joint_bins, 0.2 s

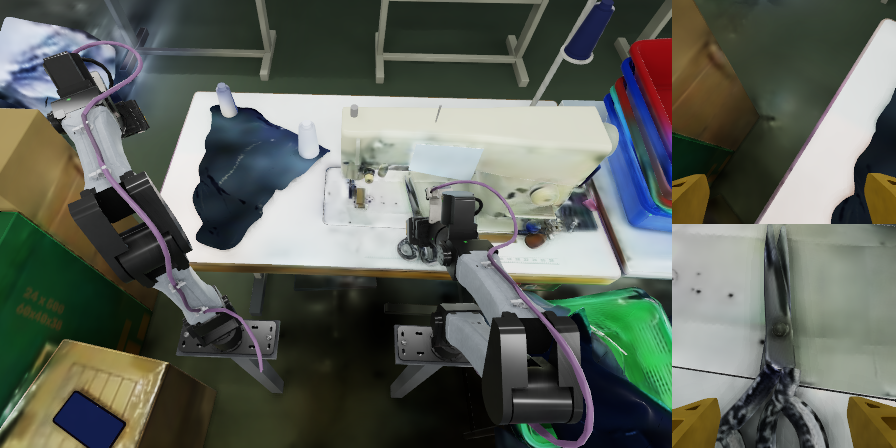R joints 3 55 18 -9 -3 -3, 264 -207 64, 69 9 -72, 14 -99 0, 62. L joints 35 93 87 -41 1 2, 369 481 244, 57 37 -73, 54 -84 -1, 75. Camera -195 -9 838, 50 2 -86, 4 -100 0

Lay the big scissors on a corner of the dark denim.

129 128 128 128 128 128 170 128 129 130 127 128 128 208
